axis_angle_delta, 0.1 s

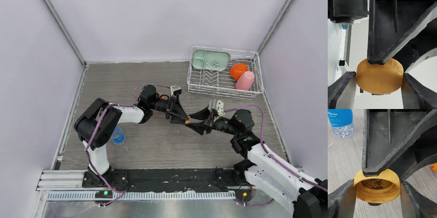R 199 -80 211, 32 95 -1, 95 -32 -2, 39. L 211 -65 203, -30 -95 0, 1 0 100, 39. Camera -115 16 852, 50 2 -87, -1 -100 -2

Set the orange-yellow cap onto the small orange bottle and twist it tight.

right rotation: -0.76 0.53 -0.38 0.1; gripper: 3.0
left rotation: -0.01 1.00 -0.05 0.1; gripper: 2.8
